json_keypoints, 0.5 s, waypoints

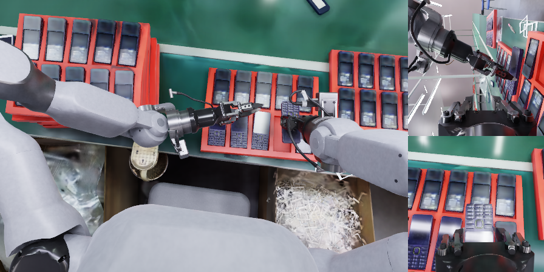R 419 -253 120, 45 8 -89, 15 -99 -2, 53. L 403 -137 208, 34 -94 -6, -2 6 -100, 31. Camera 119 -29 942, 25 3 -97, 13 -99 0
{"right": {"points": [365.5, -262.9, 226.8, 413.7, -216.8, 120.4, 424.6, -289.4, 119.3]}, "left": {"points": [362.0, -24.5, 215.7, 402.9, -135.3, 182.4, 403.7, -138.6, 233.5]}}

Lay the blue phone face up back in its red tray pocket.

{"right": {"points": [353.9, -252.0, 174.2, 410.8, -233.4, 68.9, 412.0, -266.3, 68.9]}, "left": {"points": [349.5, 7.0, 219.1, 390.3, -103.8, 185.5, 391.2, -107.0, 237.1]}}
